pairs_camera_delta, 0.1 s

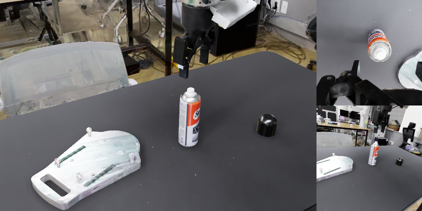R 85 -84 859, -1 83 56, -59 45 -67, 86. Camera 611, 0 -84 -54

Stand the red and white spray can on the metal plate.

position x=-2 y=+11 z=+16 rotation rx=-2.0 ry=+0.0 rz=-0.8 grip=-1
